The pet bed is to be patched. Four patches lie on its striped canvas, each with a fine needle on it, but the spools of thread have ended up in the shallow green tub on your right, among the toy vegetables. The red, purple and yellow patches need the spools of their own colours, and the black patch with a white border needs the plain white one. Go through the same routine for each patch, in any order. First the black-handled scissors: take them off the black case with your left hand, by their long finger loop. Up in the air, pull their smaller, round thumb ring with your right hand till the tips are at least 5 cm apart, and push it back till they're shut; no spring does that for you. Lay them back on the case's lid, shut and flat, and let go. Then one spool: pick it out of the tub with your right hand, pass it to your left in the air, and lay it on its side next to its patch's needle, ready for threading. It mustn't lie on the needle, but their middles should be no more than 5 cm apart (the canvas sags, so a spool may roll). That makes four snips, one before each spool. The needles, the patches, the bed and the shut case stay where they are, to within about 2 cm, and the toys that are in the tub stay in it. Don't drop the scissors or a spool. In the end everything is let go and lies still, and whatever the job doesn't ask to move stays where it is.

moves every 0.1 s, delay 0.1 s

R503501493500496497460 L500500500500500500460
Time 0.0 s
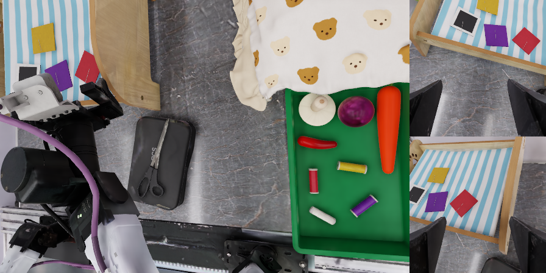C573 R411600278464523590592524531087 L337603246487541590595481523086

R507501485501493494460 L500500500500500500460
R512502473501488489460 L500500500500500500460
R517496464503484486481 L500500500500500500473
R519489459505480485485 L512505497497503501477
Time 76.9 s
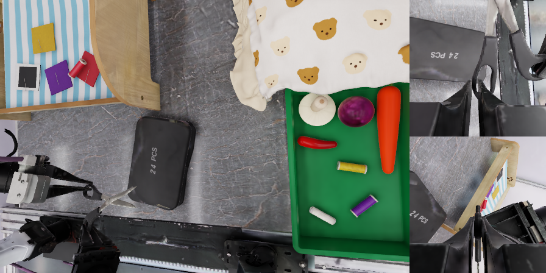C573 R408609206421554529450416521010 L408613228575563479494476403007

R497502515504515502491 L503498501
R498501514503514502492 L503498501
R497501514504515502491 L502498500
R497500514504516502492 L501498500
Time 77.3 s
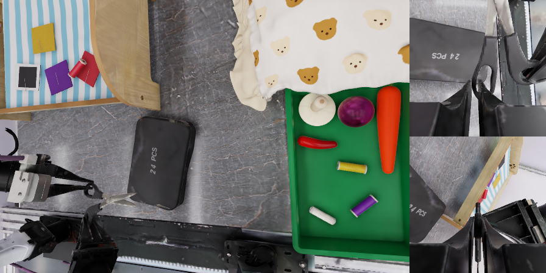C573 R407611209426554540450416521010 L409613229575562480494476403007

R497500514504516502491 L501498499
R498499512503513503491 L501498499
R499498509502510504492 L501498499
R500497507501508505491
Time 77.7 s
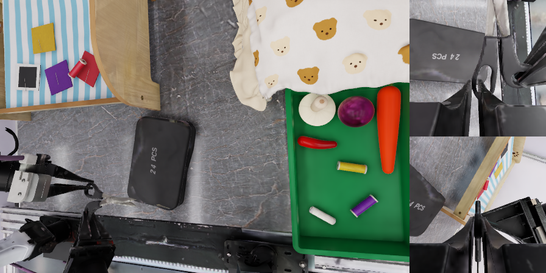C573 R406612212431555548449417522010 L409613229576562480493476403007

R500497505500507505491 L500498499
R500497505500507505491
R500497505500506505491
R500497505500506505491
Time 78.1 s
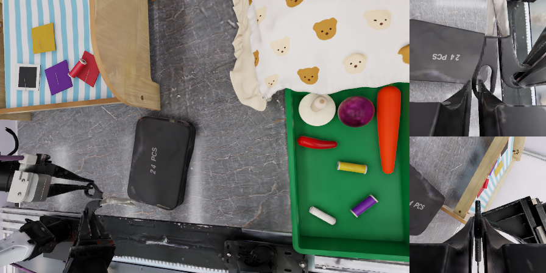C573 R406612212432554549449417522010 L409613229576562480493476403007

R500497504500504504491
R500498503500503503491
R500498503
R500498502
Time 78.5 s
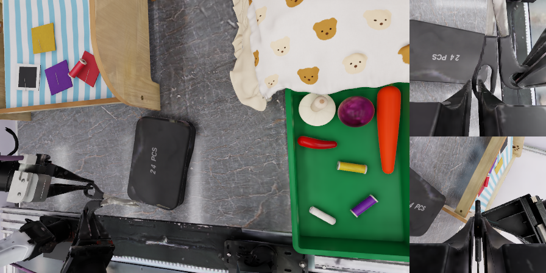C573 R405612212432553551453415525010 L409613229576562479493476403007

R500499502
hold
hold
hold
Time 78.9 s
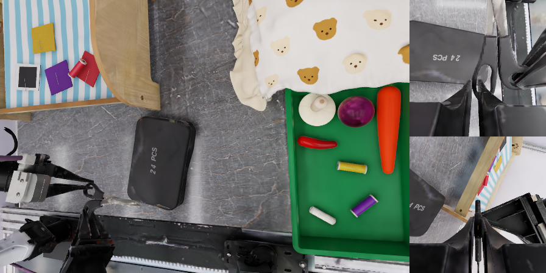C573 R405612213432552552454415525010 L409613229576562480493477403007

hold
R500501503502502499492
R499502506503505498492
R498503509505508498491
R499502507504506498492
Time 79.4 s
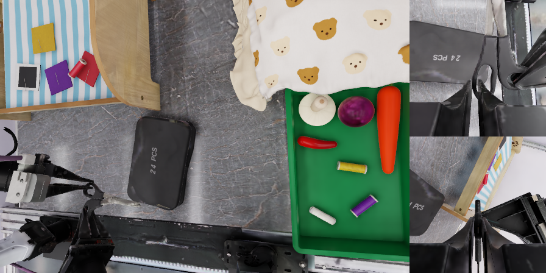C573 R405612213433551554454415525010 L409613229576562480493477403007

R500500504502504498492
hold
hold
hold
